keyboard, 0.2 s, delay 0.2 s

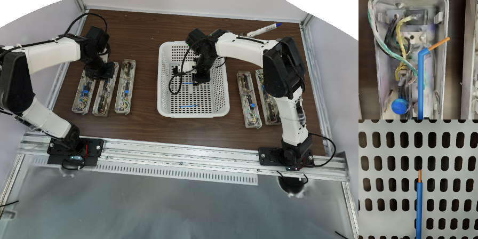R 79 756 511, -21 98 -1, -2 0 100, 23. L -292 726 505, 1 98 21, 100 0 -7, 3. Camera 776, 1 92 40, 100 -1 0

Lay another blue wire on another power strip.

L> r1 x3
